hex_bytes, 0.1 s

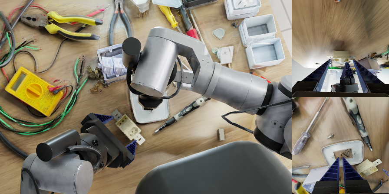R 3 1100 215, 0 100 -1, 0 -1 -100, 12. L -58 1077 115, 35 87 35, -69 0 72, 77. Camera 1119, 0 98 18, 100 0 0

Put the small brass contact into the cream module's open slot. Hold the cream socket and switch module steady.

8077F481580B8087FFE6081780582380080080041A
